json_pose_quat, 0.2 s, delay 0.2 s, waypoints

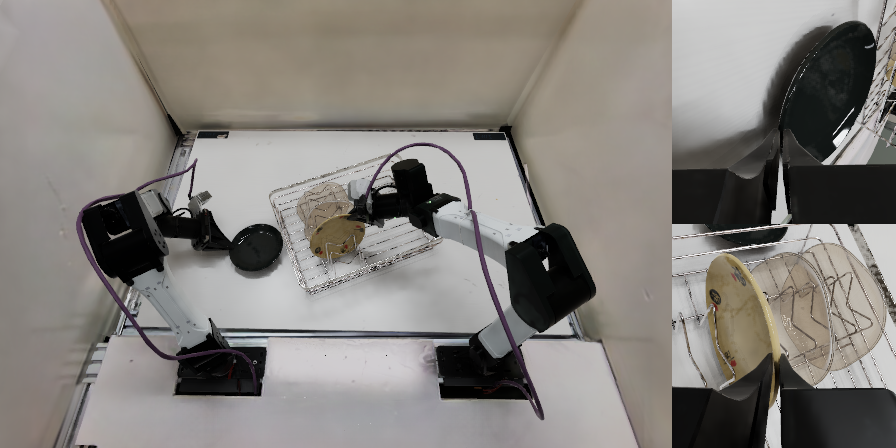R 325 -4 146, 14 90 -41, 96 -2 28, 4. L 310 339 25, 24 -73 -64, 2 -66 75, 5. Camera -120 23 855, 51 1 -86, 0 -100 -1
{"right": {"position": [0.325, -0.004, 0.146], "rotation": [0.285, -0.546, -0.639, -0.461], "gripper": 0.004}, "left": {"position": [0.310, 0.339, 0.025], "rotation": [0.409, 0.904, 0.057, 0.108], "gripper": 0.005}}

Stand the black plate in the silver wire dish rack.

{"right": {"position": [0.319, -0.008, 0.144], "rotation": [0.286, -0.548, -0.636, -0.463], "gripper": 0.000}, "left": {"position": [0.312, 0.341, 0.059], "rotation": [0.397, 0.910, 0.047, 0.110], "gripper": 0.000}}
